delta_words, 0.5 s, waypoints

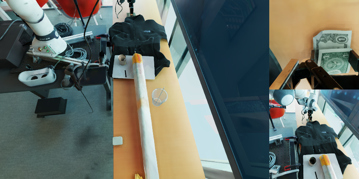R -33 753 1210, -3 100 -2, -8 1 100, 62. Camera 763, 0 89 45, 100 0 0

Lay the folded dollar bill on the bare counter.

R right 5 up 4 away 6 tipaway 1 cw 1 tipright 2 close 40
